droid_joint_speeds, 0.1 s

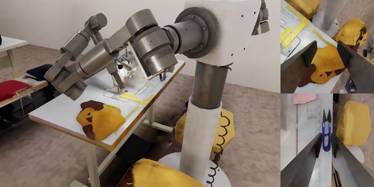R joints 155 -95 -146 -79 33 132 123, 426 -176 49, 14 -37 -92, -93 -36 1, 20. L joints -138 -67 146 -113 -86 109 40, 339 255 174, -40 -21 -89, -81 55 23, 46. Camera -407 830 655, 63 -60 -49, -69 -73 1

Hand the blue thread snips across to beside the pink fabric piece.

[-0.07, 0.00, -0.04, 0.04, -0.03, -0.09, 0.01, 1.00, 0.00, 0.00, 0.00, 0.00, 0.00, 0.00, 0.00, 0.51]
